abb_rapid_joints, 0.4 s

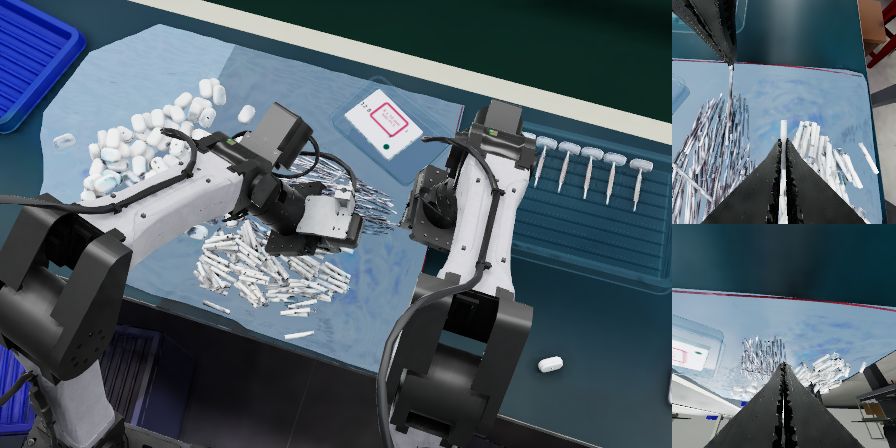R joints -1 123 98 -67 -23 84, 405 -117 69, -2 39 -92, -100 -8 -1, 2. L joints -16 111 72 -38 36 67, 346 -24 58, 0 -62 -79, -100 -4 3, 6. Camera 75 -115 890, 34 11 -93, 30 -95 0
T_ROB_R: MoveAbsJ [-0.9,122.7,98.3,-67.2,-22.9,83.7], vmax, fine, tool0;
T_ROB_R: g_MoveTo 2.1;
T_ROB_L: MoveAbsJ [-16.1,111.1,72.3,-38.3,36.1,66.5], vmax, fine, tool0;
T_ROB_L: g_MoveTo 5.9;

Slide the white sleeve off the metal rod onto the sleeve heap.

T_ROB_R: MoveAbsJ [7.5,131.4,110.4,-67.4,-19.9,95.5], vmax, fine, tool0;
T_ROB_R: g_MoveTo 0.0;
T_ROB_L: MoveAbsJ [-13.0,104.4,63.6,-36.8,35.6,68.9], vmax, fine, tool0;
T_ROB_L: g_MoveTo 3.0;
